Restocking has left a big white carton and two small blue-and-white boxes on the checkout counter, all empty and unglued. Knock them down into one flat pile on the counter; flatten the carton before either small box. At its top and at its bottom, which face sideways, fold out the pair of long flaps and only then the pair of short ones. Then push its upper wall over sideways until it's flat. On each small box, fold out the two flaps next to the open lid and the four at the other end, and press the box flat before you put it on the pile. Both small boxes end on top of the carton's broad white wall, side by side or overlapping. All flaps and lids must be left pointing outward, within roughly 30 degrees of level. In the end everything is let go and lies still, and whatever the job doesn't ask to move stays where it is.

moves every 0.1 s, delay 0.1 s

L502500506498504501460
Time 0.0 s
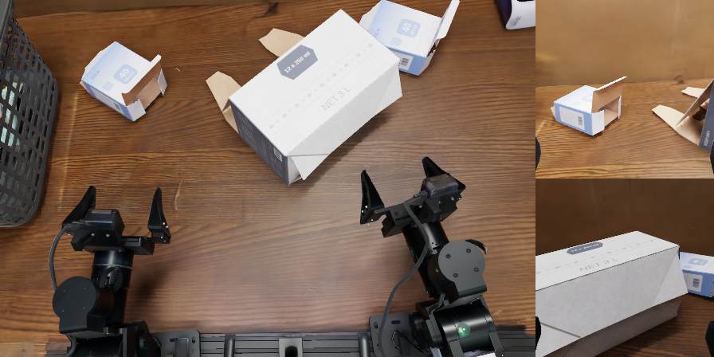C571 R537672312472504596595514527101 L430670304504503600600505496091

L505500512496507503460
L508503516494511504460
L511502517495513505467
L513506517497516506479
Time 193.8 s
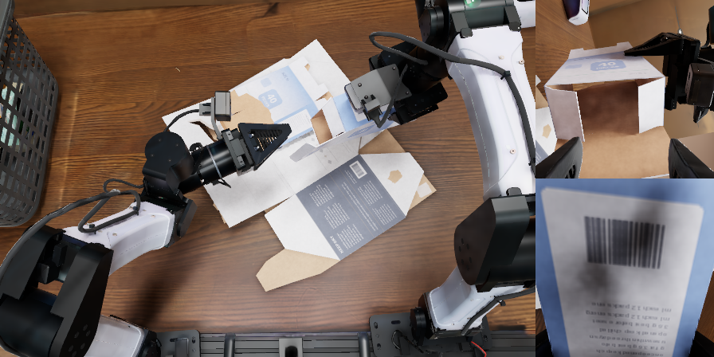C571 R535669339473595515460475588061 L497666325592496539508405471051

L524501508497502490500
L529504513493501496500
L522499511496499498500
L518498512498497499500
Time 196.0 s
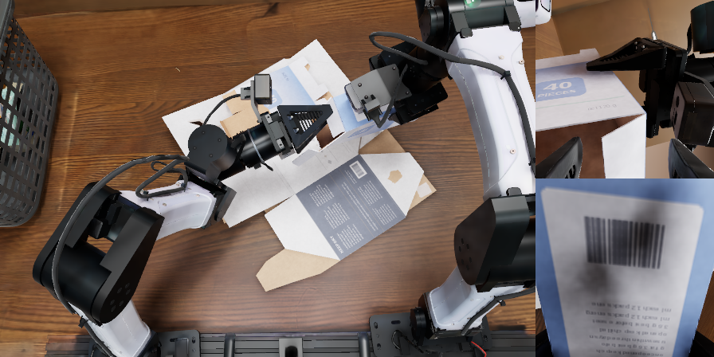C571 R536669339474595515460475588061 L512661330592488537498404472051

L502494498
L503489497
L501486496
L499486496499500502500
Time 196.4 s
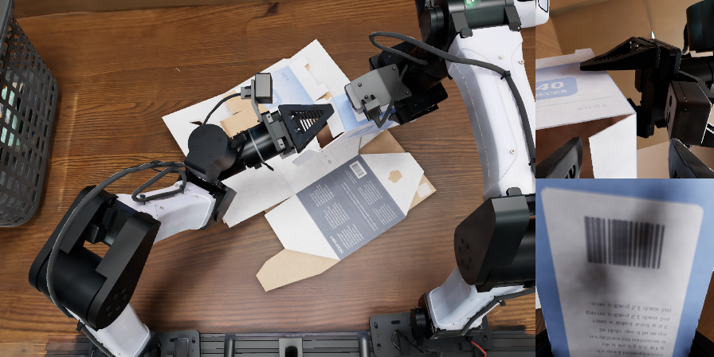C571 R535669339474595515460475588061 L513658329592488537499404472051

L497490496496498507500
L496487495496497511500
L496484495497496514500
L498482496498495515500
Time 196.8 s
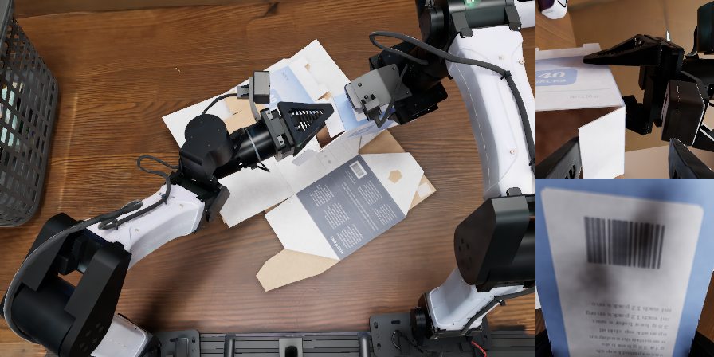C571 R535669339473595515460475588061 L511657328591507541514402484051

L500482498499495516500
L501484500499495516500
L497488503501495512500
L493491506502495509500
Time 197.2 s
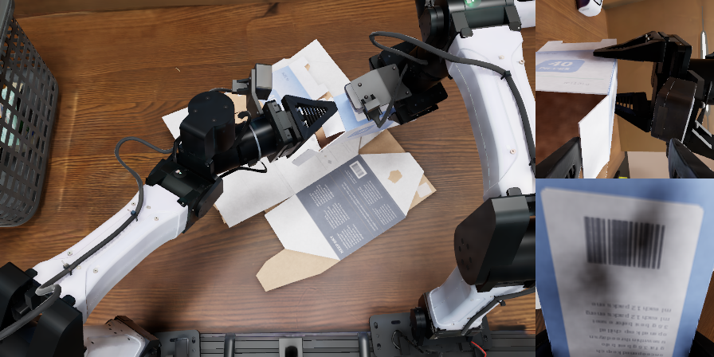C571 R535669339473595515460475588061 L511652326587522543530405489051

L484503497499497507500
L476513487496500506500
L479514485496501504500
L477509490495498507500
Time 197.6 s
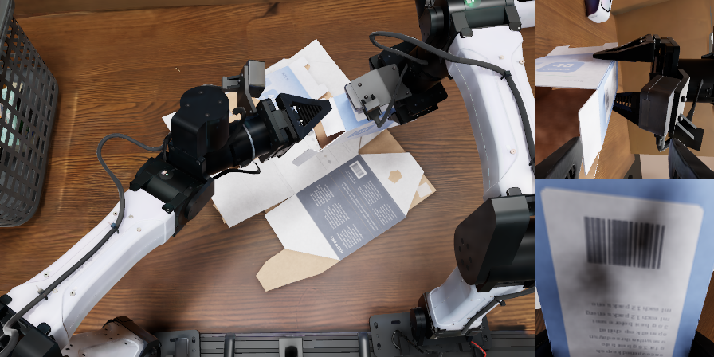C571 R535669339473595515460475588061 L506649324585525546534407488051

L478504495494496510500
L482515502495496510500
L487520511499497507500
L489539512497497507500
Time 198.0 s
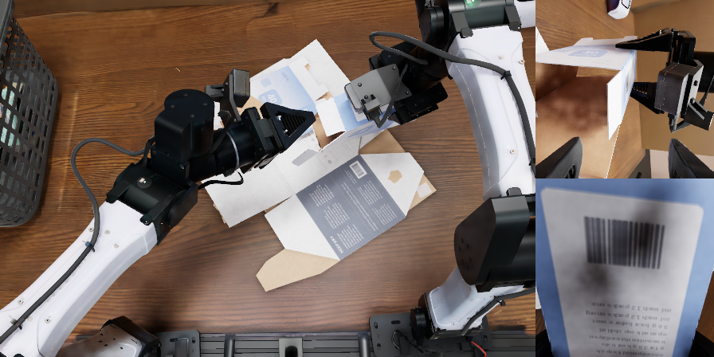C571 R535669339473595515460475588061 L502651322581535546543410493051

L492542510495498507500
L491557508491498508500
L490567507489498509500
L488574506488497510500
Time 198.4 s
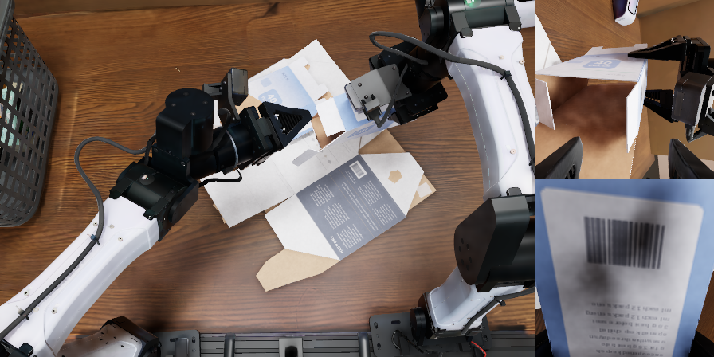C571 R535669339473595515460475588061 L500658324579538547547412494051

L490563504489498509500
L488560504490497509500
L486561505491497509500
L486558504491497508500
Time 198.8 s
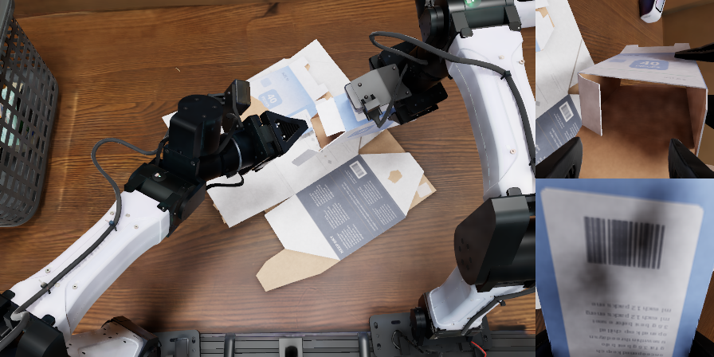C571 R535669339473595515460475588061 L499669326576545547552415498051

L501546508493499506500
L517529514497500503500
L518522513
L520519513
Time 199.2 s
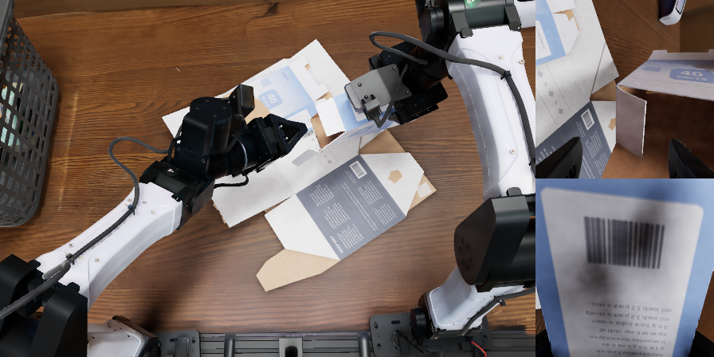C571 R535669339473595515460475588061 L501678330574549547556417500051

L520520514
L517523513497499501500
L511526509495499501500
L499534502493499501500
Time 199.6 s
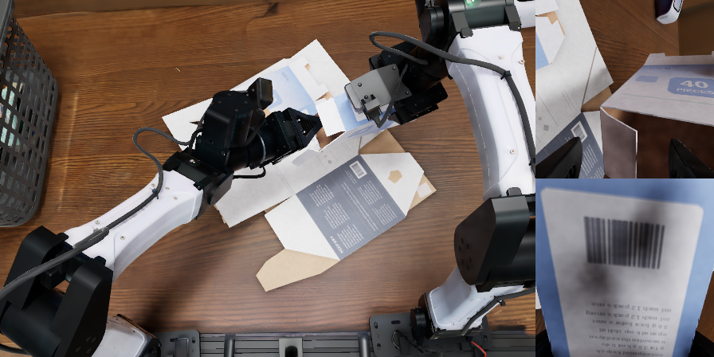C571 R535669339473595515460475588061 L506680333574548547556417497051

L491543496490499501500
L490542493489499502500
L487545489488500502500
L485541490490500500500
